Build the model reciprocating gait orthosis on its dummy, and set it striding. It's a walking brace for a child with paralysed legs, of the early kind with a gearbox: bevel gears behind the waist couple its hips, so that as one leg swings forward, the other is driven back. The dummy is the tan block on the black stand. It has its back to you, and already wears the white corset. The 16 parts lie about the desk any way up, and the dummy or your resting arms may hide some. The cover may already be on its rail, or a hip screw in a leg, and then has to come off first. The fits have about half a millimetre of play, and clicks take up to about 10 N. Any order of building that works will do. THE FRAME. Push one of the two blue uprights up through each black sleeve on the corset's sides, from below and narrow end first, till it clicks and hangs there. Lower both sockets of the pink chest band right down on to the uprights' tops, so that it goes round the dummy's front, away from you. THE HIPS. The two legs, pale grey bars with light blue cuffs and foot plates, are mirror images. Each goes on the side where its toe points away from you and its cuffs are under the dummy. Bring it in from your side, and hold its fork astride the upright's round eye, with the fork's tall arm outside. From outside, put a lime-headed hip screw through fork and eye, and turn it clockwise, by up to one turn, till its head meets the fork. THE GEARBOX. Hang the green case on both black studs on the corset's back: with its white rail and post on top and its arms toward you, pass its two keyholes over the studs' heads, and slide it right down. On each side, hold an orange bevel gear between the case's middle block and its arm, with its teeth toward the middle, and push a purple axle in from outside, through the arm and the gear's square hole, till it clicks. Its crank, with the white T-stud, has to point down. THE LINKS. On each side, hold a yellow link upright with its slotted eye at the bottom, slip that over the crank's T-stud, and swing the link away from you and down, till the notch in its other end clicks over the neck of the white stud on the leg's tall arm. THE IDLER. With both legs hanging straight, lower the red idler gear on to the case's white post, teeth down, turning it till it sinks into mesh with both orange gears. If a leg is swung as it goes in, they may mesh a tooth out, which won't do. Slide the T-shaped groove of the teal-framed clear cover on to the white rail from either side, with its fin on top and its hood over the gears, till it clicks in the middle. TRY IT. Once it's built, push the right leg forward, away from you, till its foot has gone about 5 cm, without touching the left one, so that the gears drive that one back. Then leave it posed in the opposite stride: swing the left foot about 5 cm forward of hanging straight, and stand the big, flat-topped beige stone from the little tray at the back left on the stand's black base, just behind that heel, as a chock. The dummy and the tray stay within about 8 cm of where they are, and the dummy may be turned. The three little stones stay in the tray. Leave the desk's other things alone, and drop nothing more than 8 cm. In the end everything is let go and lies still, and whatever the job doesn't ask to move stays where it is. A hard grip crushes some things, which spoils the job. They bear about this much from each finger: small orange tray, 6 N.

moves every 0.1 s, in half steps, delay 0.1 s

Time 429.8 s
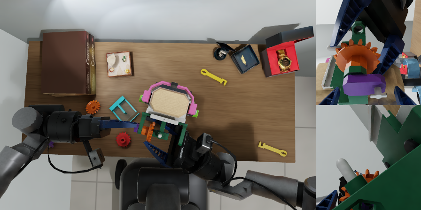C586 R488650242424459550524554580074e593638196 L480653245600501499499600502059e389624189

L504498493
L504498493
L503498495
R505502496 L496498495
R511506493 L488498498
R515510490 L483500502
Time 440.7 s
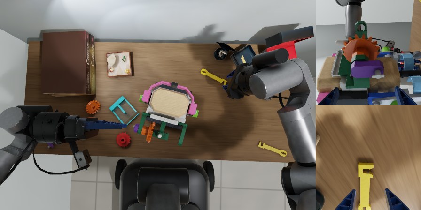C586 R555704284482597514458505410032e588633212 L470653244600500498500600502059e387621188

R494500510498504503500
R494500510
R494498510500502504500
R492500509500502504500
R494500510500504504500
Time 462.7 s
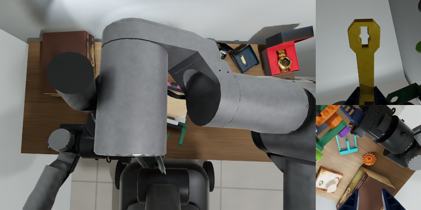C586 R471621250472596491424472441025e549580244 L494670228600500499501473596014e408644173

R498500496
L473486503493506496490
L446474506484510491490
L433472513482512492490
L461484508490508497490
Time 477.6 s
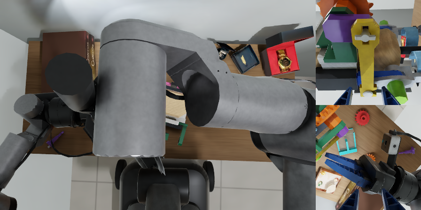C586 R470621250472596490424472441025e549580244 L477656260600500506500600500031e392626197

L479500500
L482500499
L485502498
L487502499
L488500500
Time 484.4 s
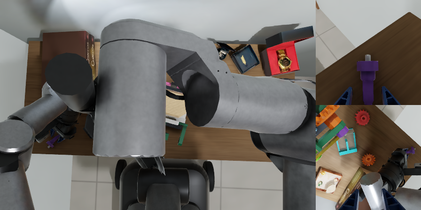C586 R470621250472596490424472441025e549580244 L393711229448559439424500565031e416617232

hold
L500500500501500498468
L499498502500500500468
L499500502500500500483
L502500501500500500490
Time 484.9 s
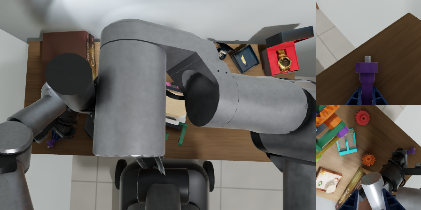C586 R470621250472596490424472441025e549580244 L392711229448560439424500565011e416617231

L501500498500500500490
L500500500500500500490
hold
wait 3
L500486500
L500472500
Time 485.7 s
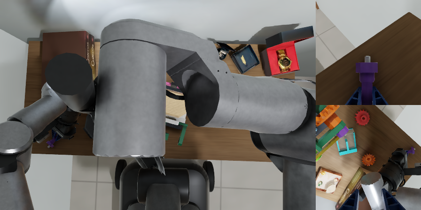C586 R470621250472596490424472441025e549580244 L393710229448559439424500565011e415616231

L499458502
L500452500
L499470502
L501492503
hold
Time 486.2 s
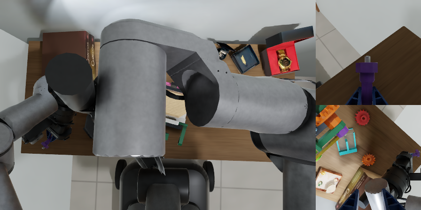C586 R470621250472596490424472441025e550581244 L392702229447560439424500565011e410610231

hold
R504500509495506504500e511506501
R517500535480522514500e539524504
R541500574463544529500e577546502
R569504610452564540500e607562494
R600514632449576542500e619570480
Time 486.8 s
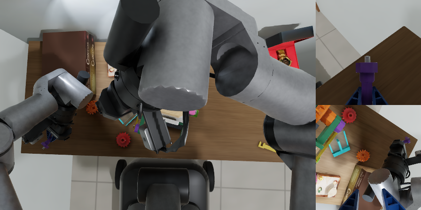C586 R477620262451585481420447472025e562587243 L393702229448560439424500565011e410610232

R630524640451578541500e618566466
R645532630459574536500e607556457
R634532604469562526500e586542457
R592524561482540515500e552524470
R540512523493516505500e522510485
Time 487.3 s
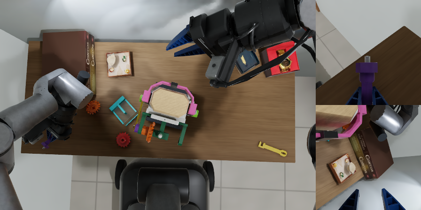C586 R507626291422562495440427534025e584599236 L393702229448560439424500565011e410610232

R510504503
hold
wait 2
R503500499499504506500e508508493
R508504493492510518500e529522477
R519510488485518531500e550538457
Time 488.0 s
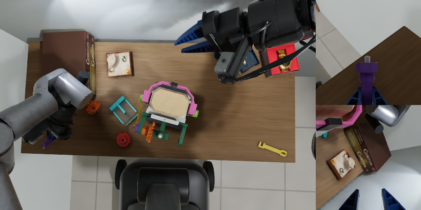C586 R508626291417556496447424538025e590602231 L393702229448560439424500565011e410610232

R532516484478526538500e563548437
R545516482474532542500e570548420
R556518483470536541500e570538413
R559520485470534533500e559526416
R551522487473528524500e544516431
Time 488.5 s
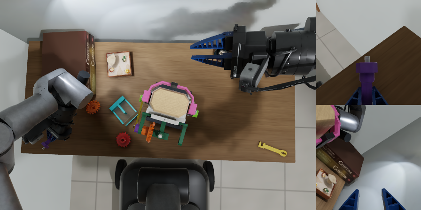C586 R518627287404523513491425565025e603611217 L393702229448560439424500565011e410610232

R533516491483518513500e528508454
R515510494494508503500e512502479
R505504498
hold
hold
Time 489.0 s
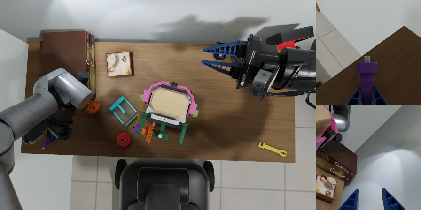C586 R522629286404518519501429571025e608613209 L393702229448560439424500565011e411610232

hold
L523488516505486496490
L547476531508472491490
L533482528507480492490
L532484525508480493490
L547476531509472492490
L533480530508480493490e510478515
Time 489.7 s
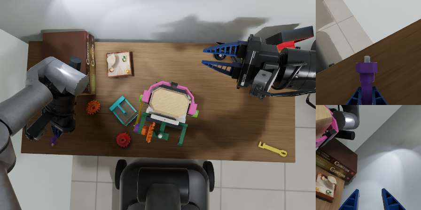C586 R522629286404519520501429571025e608613209 L404697236467567433412503547010e412607234

L534480529507480492490e513478514
L543472534507474492490
L538478531508480493490
L541478530508480493490
L547472534508474491490
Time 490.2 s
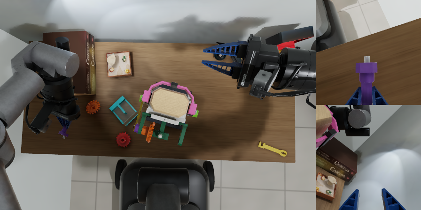C586 R522629286404519520501429571025e608613209 L414691243484572433405507529010e414603236

L540474534508478491490
L541476533508480491490
L549470535508476491490e507476508
L544472532508478491490e507474508
L539472533507480492490
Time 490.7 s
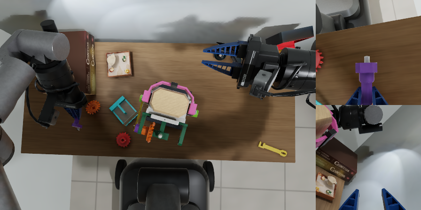C586 R522629286404519520501429571025e608613209 L427684252505577436402515510010e415599238

L545470535508476491490
L545472535508478491490
L545470535506480490490
L551468536505476487490
L550470533505478487490
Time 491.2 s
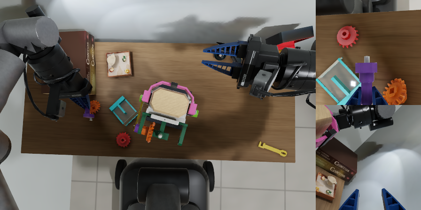C586 R522629286404519520501429571025e608613209 L439676260526578443404524490010e415596238

L547470534507480488490
L548466537507478488490
L547468534505480487490
L548468532503480486490
L552466534504476484490
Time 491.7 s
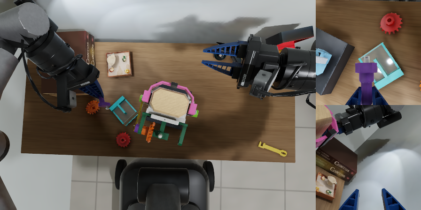C586 R522629286404519520501429571025e608613209 L452668268545576453411536473010e414593238

L548468532505478487490e489482496
L546468528503480486490
L549468530502480485490
L546470528503480486490
L547470527503480483490
